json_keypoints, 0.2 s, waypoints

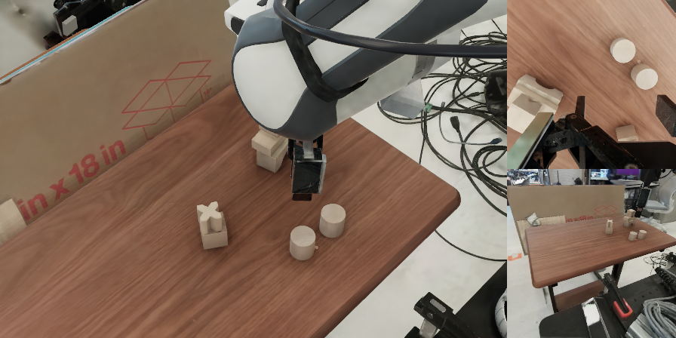R 545 -92 98, 1 0 -100, -74 68 -1, 71. Camera 187 302 751, 47 -42 -78, -67 -74 0
{"arm": {"points": [544.3, -91.3, 217.7, 578.8, -122.1, 98.1, 512.0, -60.9, 97.4]}}

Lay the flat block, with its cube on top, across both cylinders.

{"arm": {"points": [610.7, -126.1, 213.6, 632.6, -174.7, 93.8, 589.6, -77.9, 93.5]}}
